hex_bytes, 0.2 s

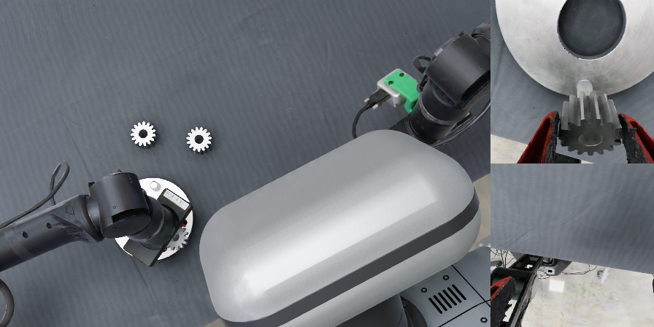R 253 881 167, 2 99 -16, 82 7 57, 92. L -113 970 34, 17 98 -11, 56 0 83, 42. Camera 1029, 0 99 15, 100 0 0

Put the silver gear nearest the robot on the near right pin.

800800800800800800000807801820800800800BF5
